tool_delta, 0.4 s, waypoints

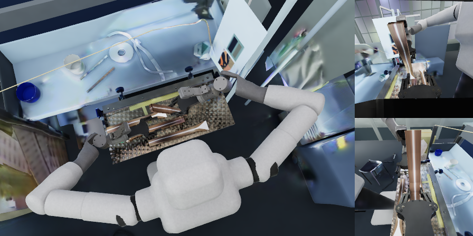R -17 1046 304, -83 49 -27, -32 -1 95, 32. L -86 1065 243, 95 0 32, 32 0 -95, 49. Camera 1229, 1 97 25, 100 -1 0

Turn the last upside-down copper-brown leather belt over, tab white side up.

R520475507500521501468 L501502509499500500501
